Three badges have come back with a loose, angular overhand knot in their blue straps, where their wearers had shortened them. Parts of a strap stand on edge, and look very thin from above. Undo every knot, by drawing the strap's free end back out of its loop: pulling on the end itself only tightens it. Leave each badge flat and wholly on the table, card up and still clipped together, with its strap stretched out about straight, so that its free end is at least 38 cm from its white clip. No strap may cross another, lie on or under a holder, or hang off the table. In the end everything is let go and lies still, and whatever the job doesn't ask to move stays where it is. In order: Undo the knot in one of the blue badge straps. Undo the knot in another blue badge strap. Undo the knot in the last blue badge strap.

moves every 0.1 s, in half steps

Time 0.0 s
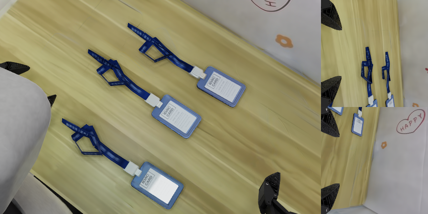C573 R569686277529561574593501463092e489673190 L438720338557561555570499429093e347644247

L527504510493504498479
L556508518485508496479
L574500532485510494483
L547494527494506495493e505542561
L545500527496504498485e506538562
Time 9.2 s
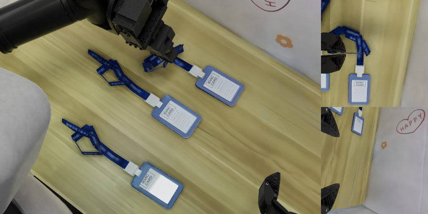C573 R569686277529561574593501463092e489673190 L507721352526596507586480453002e413661330

L458458517495466496499
L468456514498464497499
L482450519498462497499
L489446526500460497499e465468543
L493446530504462499499
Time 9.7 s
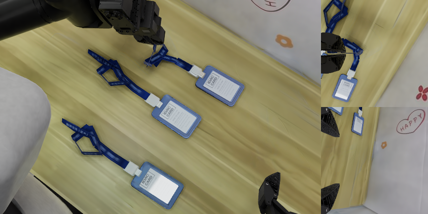C573 R569686277529561574593501463092e489673190 L500709358524596514597477488002e403660334

L495448531506464501499
L495454526503464500499
L493458530506466501499
L486474525507464502499
L483484520507464502499e511442539
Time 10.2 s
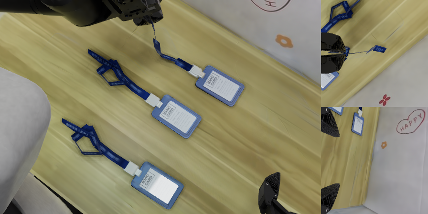C573 R569686277529561574593501463092e489673190 L498700365517596524595477523002e402645347

L474498515507464502499
L468504517508464501499
L462512513508464504499
L461512511509464506499e528450521
L462512509510466507499
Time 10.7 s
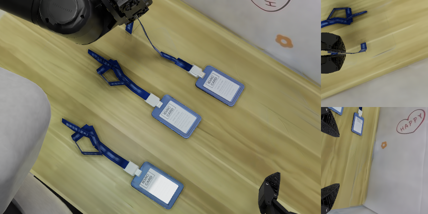C573 R569686277529561574593501463092e489673190 L489701368506594533583477551002e406635352

L460514507510468507499
L469514498512480509499
L480512493513492510499
L491508484510502513499
L496506481508508514499
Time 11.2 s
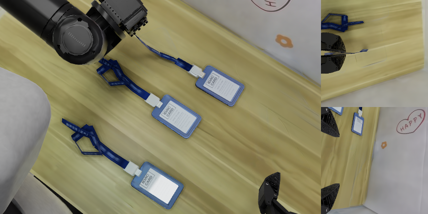C573 R569686277529561574593501463092e489673190 L482705367492591542576479561002e418627353

L522512483503510510499
L542524483498508507499
L558530484496504501499
L563532481494502499499e555508474
L565534480494502499499e559504472
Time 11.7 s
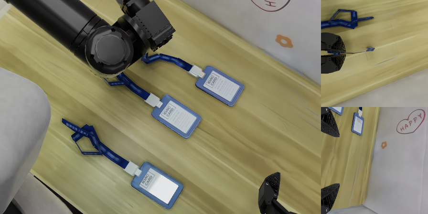C573 R569686277529561574593501463092e489673190 L493712362490591539580484558002e429629348

L547514490
L535528484497500500499
L538546477494500502499
L533542473494502502499
L528540477496500501499
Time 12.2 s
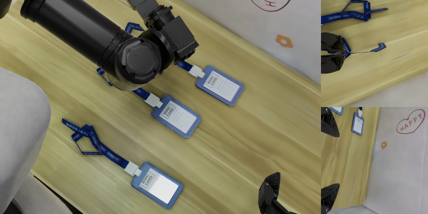C573 R569686277529561574593501463092e489673190 L502721358489592537581487557002e437633342

L529548476494500502499e531522465
L508532487494494505499e522510476
L486504508498486504499
L461494531499478506499
L447490539499472506499
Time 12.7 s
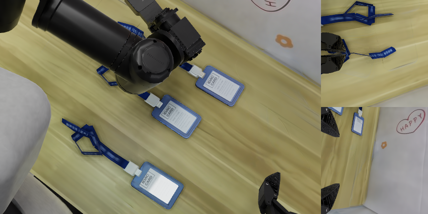C573 R569686277529561574593501463092e489673190 L499725358481593531575493566002e440635338

L462490533501478504499
L465500531498484501499
L456506538494484499499
L462506533496486501499
L468510531494490499499
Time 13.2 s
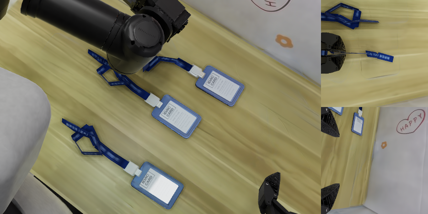C573 R569686277529561574593501463092e489673190 L489726367475593527565495576002e435635342

L462520536490492497499
L458518541492490496499
L462520543492494496499
L466522548491498494499
L463522550492498496499
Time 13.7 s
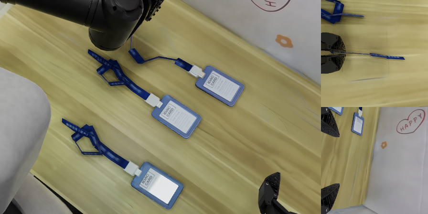C573 R569686277529561574593501463092e489673190 L479731378478596518561500579002e424637347

L472520543494498495499e464518505
L483518535494498495499e473520497
L483516528495496496499
L488510524496498498499
L492510519
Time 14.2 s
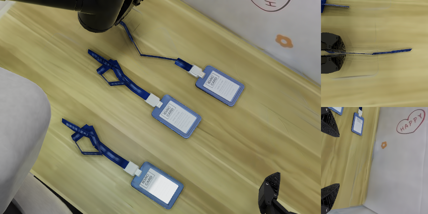C573 R569686277529561574593501463092e489673190 L475735385480597513561502579002e419639347

L493508518498498497499
L495506514
L495504514
L497506512499500498499
L497508512e494514495
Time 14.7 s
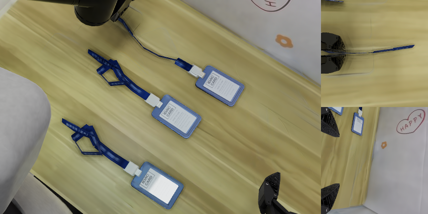C573 R569686277529561574593501463092e489673190 L473737389482598512561502579002e418639347

L496504511e494514495
L497504500
hold
hold
hold
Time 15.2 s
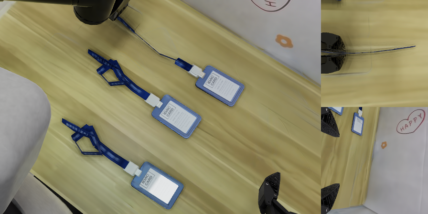C573 R569686277529561574593501463092e489673190 L473737389482598512561502579002e417641347

hold
hold
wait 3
L500496500497500500514
L502494499497500500512
L502476493500516497512
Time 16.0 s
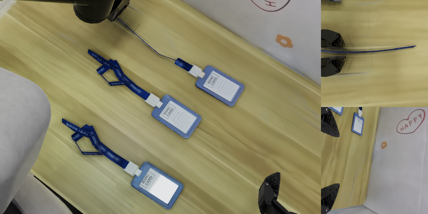C573 R569686277529561574593501463092e489673190 L473736389483598511562502578012e416640347

L502458483499532496506
L501458477499538496506
L499464476501538494505
L499476468499538496506
L499482468499538496500
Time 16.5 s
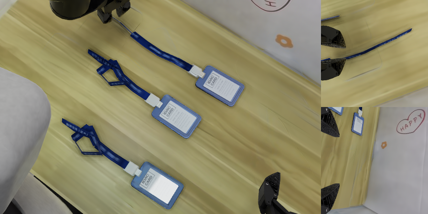C573 R569686277529561574593501463092e489673190 L474727382491599515585499553021e403635352

L502488466501540494500
L499490466501538494500
L500494463500538497500
L500494463502538496500
L500494460502538496500
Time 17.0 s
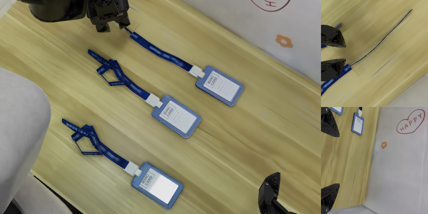C573 R569686277529561574593501463092e489673190 L474725373502599517598495520022e394632354

L499496461502538499500
L501496462502538499500
L499496461502538499500
L499498461502538499500
L500500463502538499500
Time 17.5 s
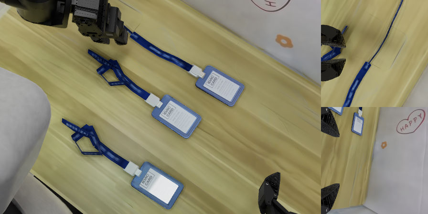C573 R569686277529561574593501463092e489673190 L475724362509598517599493485022e389629354

L500502463502538499500
L500504463503538500500
L500504463503538500500
L501504464503538500500
L499506468501538502500
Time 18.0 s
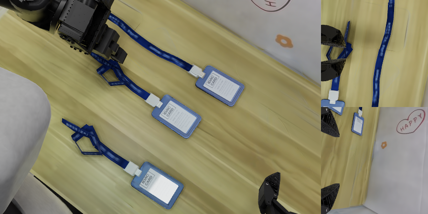C573 R569686277529561574593501463092e489673190 L475725354515598515589494455022e388627355

L499508468501538502500
L503508473502538503500e510504500
L501508472502538503500e512506499
L507508475501534502500
L503508480501532502500
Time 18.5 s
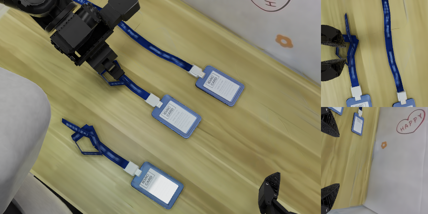C573 R569686277529561574593501463092e489673190 L475727346518598511566496425022e391627355

L502506489501522502500
L500506490500520503500
L502508489500526503500
L500508490502524503500
L500504490501528504500
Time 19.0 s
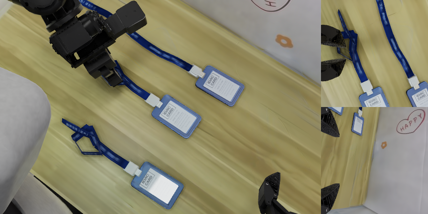C573 R569686277529561574593501463092e489673190 L475728343518598508551498414022e394625356

L500500487499536506500
L502498499501522502500
Le502506499
hold
hold
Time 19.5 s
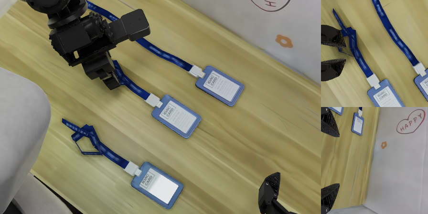C573 R569686277529561574593501463092e489673190 L475728341517598505536499407022e397625356

hold
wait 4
L502512499
L503524498501498502500
L502526493
L501522492
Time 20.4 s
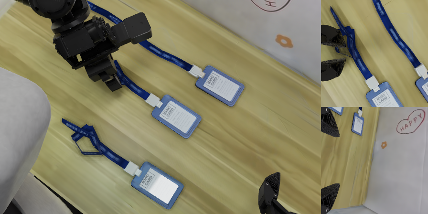C573 R569686277529561574593501463092e489673190 L476732342516598506537500407022e399626356

L501518494
L501516494501498502500
L502514496
L501514494
L499516496
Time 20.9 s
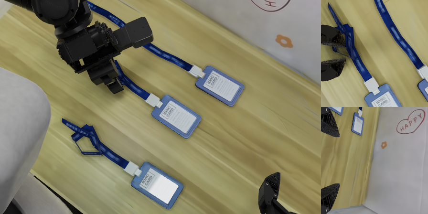C573 R569686277529561574593501463092e489673190 L476735342516598507538501408022e400628355

L499512496
L501506494500500500478
L500502497500500500478
L499502496500500500486
L499502496
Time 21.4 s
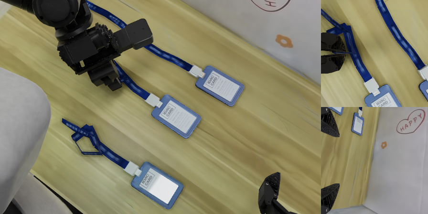C573 R569686277529561574593501463092e489673190 L476737342516598508538501408002e400629355

L499502496
hold
hold
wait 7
L518486491497500502499
L537474483495498506499
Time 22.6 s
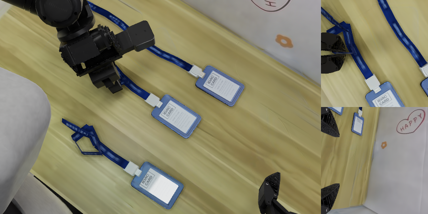C573 R569686277529561574593501463092e489673190 L476736340514599506538500408002e401629355

L554470482495496506499
L555474484498494507499
L556484481498492507499
L561492478496490505499
L565500477496484505499
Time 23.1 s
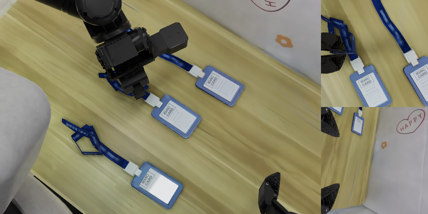C573 R569686277529561574593501463092e489673190 L489732334507600503544500410002e417629353

L568504474496482505499
L544504482498488504499e541522475
L520502493497486502499e514522485
L506502495495480504499
L478492501494476502499
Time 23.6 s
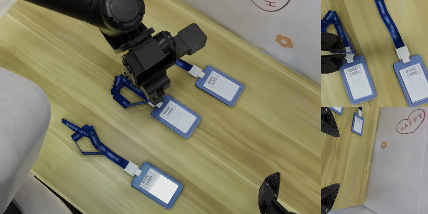C573 R569686277529561574593501463092e489673190 L497732330502600501559499419002e424633348

L452484506493474500499
L436480515492470499499
L441476511492470499499
L447468509490470500499
L452464509490468500499
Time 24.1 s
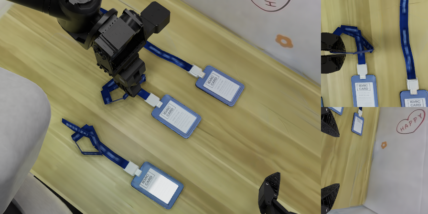C573 R569686277529561574593501463092e489673190 L483727332503600494578494438002e405633353

L457458512492466499499
L458454511492464499499
L466450515493462498499
L472450519495462496499
L481448524498462494499
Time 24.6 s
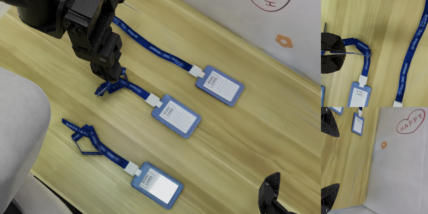C573 R569686277529561574593501463092e489673190 L474715336507599490594490468002e388630354

L489444528500462493499
L494442529501462494499
L498444531501462494499
L500450530501462494499
L497456532504460495499
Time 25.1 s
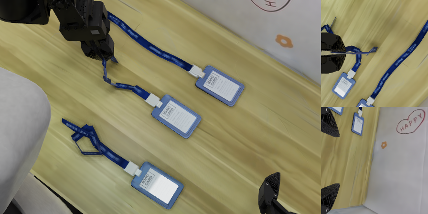C573 R569686277529561574593501463092e489673190 L473702344514599495599486504002e379626353

L491472524504462495499
L484484519504462495499
L473496517505462496499
L468502514506462498499
L464508512507464500499
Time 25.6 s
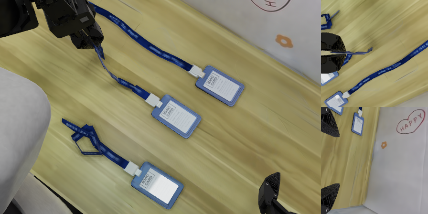C573 R569686277529561574593501463092e489673190 L468700349517598505592482535002e374626352

L462512509509464498499
L456516505510464500499
L454520499510466503499
L467520489509478508499
L478518481507492510499
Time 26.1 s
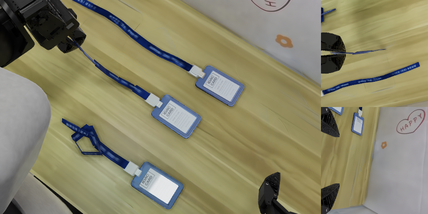C573 R569686277529561574593501463092e489673190 L457704351511597520577479560002e376630351

L492512479507504510499
L492508476506508515499e551480522
L519516478501508512499e565486521
L544524485498508507499
L556530488497504502499
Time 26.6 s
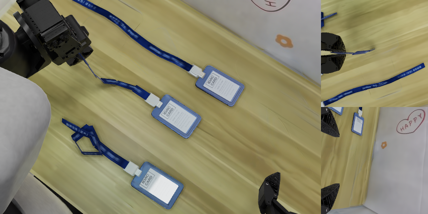C573 R569686277529561574593501463092e489673190 L459708346504598521582485555002e387629354

L562532484496504501499
L563534481494502499499
L543520491e544506499
L534528485496500501499e540506497
L536540481497502502499
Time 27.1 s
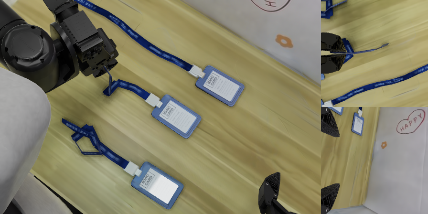C573 R569686277529561574593501463092e489673190 L473717341504599517583488554002e401634353

L531542477
L526542478495500504499
L528548477492500503499
L508530494495494504499
L484506512498486507499
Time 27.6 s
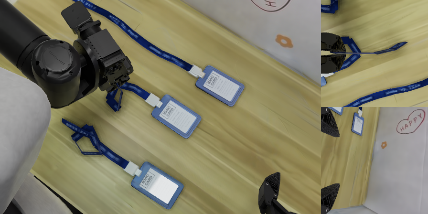C573 R569686277529561574593501463092e489673190 L477726336500599512582493556002e407641349

L462494533498478507499
L449490545499472506499
L461492534501478504499
L463500530498484504499
L454506539496482505499
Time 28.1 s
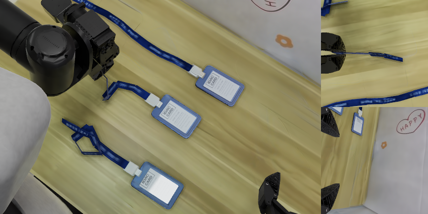C573 R569686277529561574593501463092e489673190 L466725345492599510571498571002e401640350

L462506536499486506499
L467510537500490503499
L461518544498490504499
L459518545499488506499
L466520548498494504499
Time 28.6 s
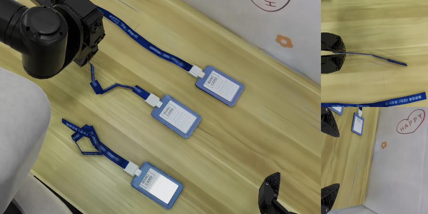C573 R569686277529561574593501463092e489673190 L457729354487599508565502576002e394639350

L465522553496498501499
L460522557497494502499
L471518549
L484516539497498500499
L487514532
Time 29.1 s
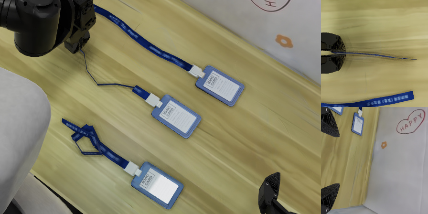C573 R569686277529561574593501463092e489673190 L450734365486599505564505577002e388638350

L487510530
L489508523
L493506520497498500499e490510493
L493506518e491512492
L493506518
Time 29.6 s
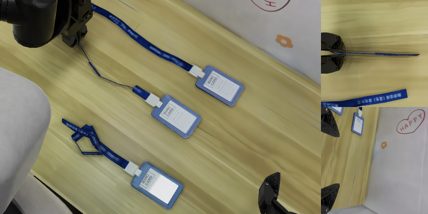C573 R569686277529561574593501463092e489673190 L448736369486599503563506577002e386640349

L495504516
L495504516
L496504511
L498502507
L499500506
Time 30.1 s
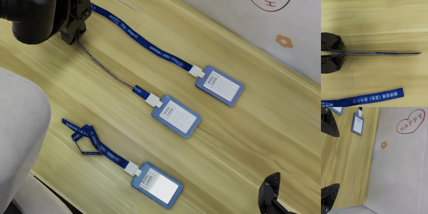C573 R569686277529561574593501463092e489673190 L447738371486599503563506577002e385640349

hold
hold
hold
hold
hold
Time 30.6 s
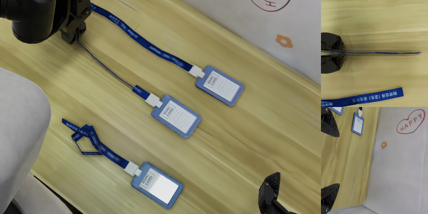C573 R569686277529561574593501463092e489673190 L447738372487599503563506577002e385640349

hold
hold
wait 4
L502496499500500500514
L502494499500500500512
L503472490497518500512
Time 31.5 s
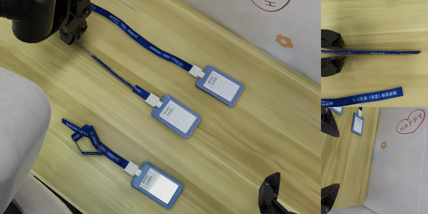C573 R569686277529561574593501463092e489673190 L447737372487599503563506577011e385639349

L502454483496534498506
L505456479499540498506
L503464470497540500505
L504474462497540500506
L504482462499540498500
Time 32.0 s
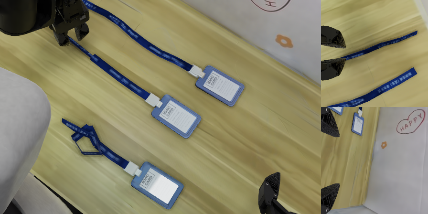C573 R569686277529561574593501463092e489673190 L449727365490599505587507548021e379632351

L505488454497540500500
L504490452496540501500
L508492447496540501500
L507492445497540500500
L508494440497540500500
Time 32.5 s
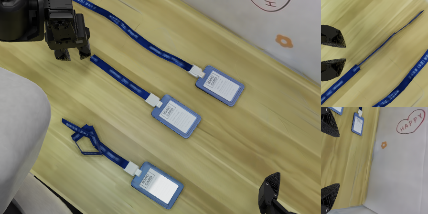C573 R569686277529561574593501463092e489673190 L451725352492600505599507514022e377630351

L508494440497540502500
L510496436496540501500
L513498433497540500500
L510500433496540501500e524490509
L510500430496542501500e531490512
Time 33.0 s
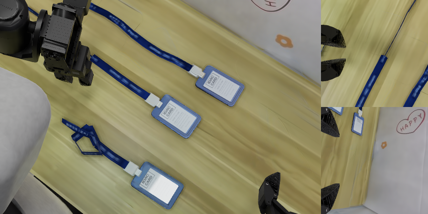C573 R569686277529561574593501463092e489673190 L454724336493600504597507478022e380630352

L511500434497542500500
L512502432496542501500
L513504433496540501500
L511504434496540501500
L510506436497542502500
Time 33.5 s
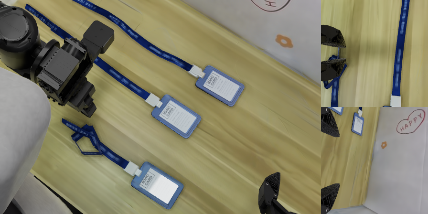C573 R569686277529561574593501463092e489673190 L457724321494600503585506447022e387630354

L509506438497542502500e556496508
L510508443494540502500e556490508
L507510450496540501500
L507512455496538501500
L505512459496534501500
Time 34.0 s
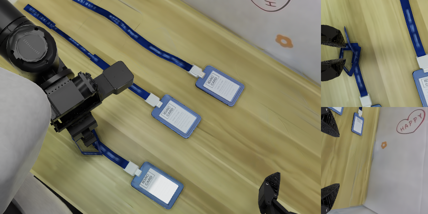C573 R569686277529561574593501463092e489673190 L459727305494600500558503418022e401630354

L505508474498524501500
L503506478498522501500e541488502
L503508480498522501500e541484502
L502506486498522501500
L500506487498518501500
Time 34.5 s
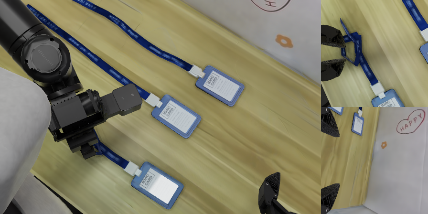C573 R569686277529561574593501463092e489673190 L460728300493600498541501409022e410629354

L501504494500510500500
L501502492500514500500
L502500489498520501500
L502500486497524500500
L501502492497518500500
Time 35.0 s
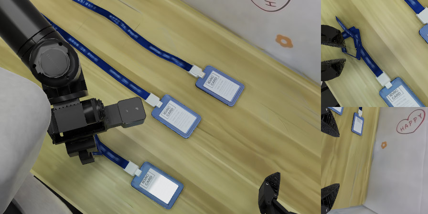C573 R569686277529561574593501463092e489673190 L460728297493600497526499404022e414628354

L500502497500508500500
hold
hold
hold
L503514500
L504524499
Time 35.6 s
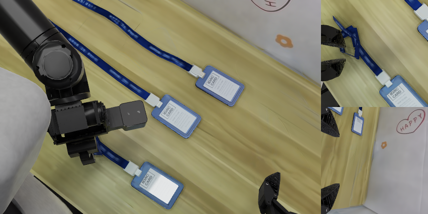C573 R569686277529561574593501463092e489673190 L461729297493600498524500403022e415628353

L502526496501498502500
L502522496
L500518497
L500516497
L499514498
